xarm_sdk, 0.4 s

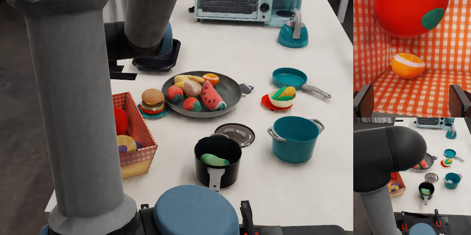R 442 359 151, 17 11 -98, -82 -53 -21, 58. Camera -405 -55 737, 80 17 -57, 20 -98 0
arm.set_servo_cartesian([442.4, 358.5, 151.0, -168.1, 0.0, -57.2])
arm.set_gripper_position(581)

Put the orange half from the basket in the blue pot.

arm.set_servo_cartesian([456.3, 367.2, 70.3, -164.9, 1.5, -58.2])
arm.set_gripper_position(582)
